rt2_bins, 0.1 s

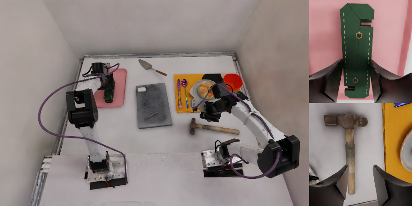R 198 -251 128, 20 30 -93, 96 -24 12, 43. L 500 303 58, 55 -4 -83, -8 -100 0, 48. Camera -148 63 954, 49 -4 -87, -11 -99 -2

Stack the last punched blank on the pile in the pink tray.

0 128 128 128 128 128 128 135 128 128 129 128 128 128 72
